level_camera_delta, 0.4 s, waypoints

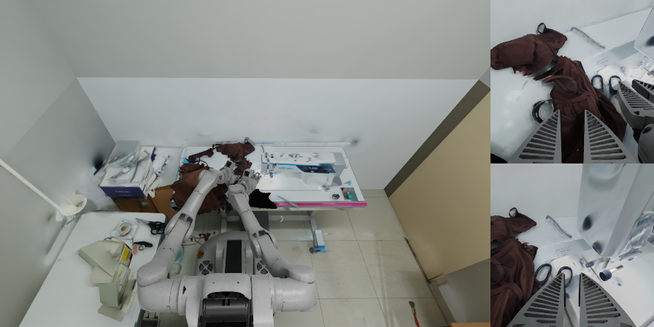R 94 1202 899, 42 53 74, 89 -10 -44, 23. L -43 1186 894, 33 74 59, 87 0 -49, 35. Camera 1233, 1 77 64, 100 -1 0

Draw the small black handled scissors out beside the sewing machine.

R503502504500500500499 L500503498499500500501
